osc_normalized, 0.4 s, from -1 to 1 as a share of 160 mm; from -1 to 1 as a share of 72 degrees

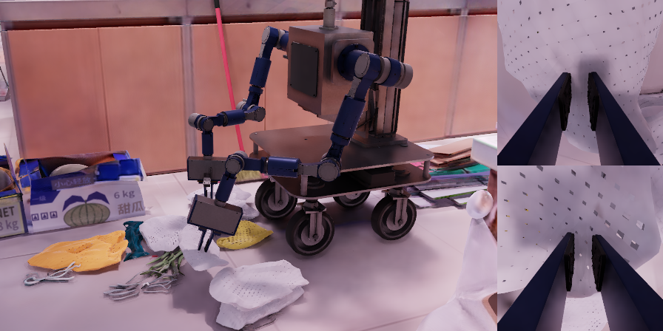R 396 -160 126, 0 0 -100, 91 -41 0, 14. L 529 216 128, 32 -11 -94, -91 24 -34, 14. Camera 906 1671 960, -32 -88 -34, -94 35 0

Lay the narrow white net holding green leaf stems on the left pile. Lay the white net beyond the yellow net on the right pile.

[-0.177, -0.457, 0.069, 0.000, 0.000, 0.000, 1.00, -0.185, 0.303, 0.044, 0.118, 0.072, -0.314, 1.00]
